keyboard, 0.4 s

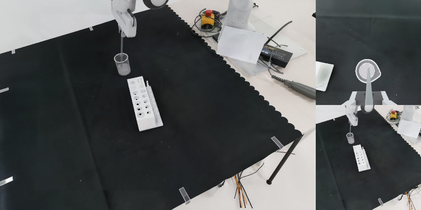R -179 524 786, -24 97 -8, -45 -4 89, 7. Camera 748, -4 81 59, 100 4 0

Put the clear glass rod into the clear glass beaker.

> d14 f8 w4 k2 j5 x7
